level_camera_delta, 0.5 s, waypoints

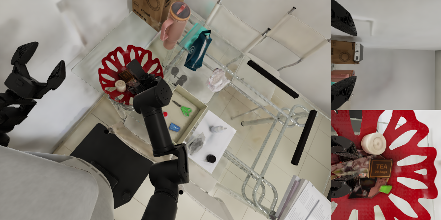R -30 814 296, -35 88 33, 68 0 73, 38. L -270 479 274, 54 -29 79, 82 -3 -57, 92. Camera 855, 16 97 20, 99 -17 0

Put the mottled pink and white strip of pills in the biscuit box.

R527438480500500500462 L500500500500500500500
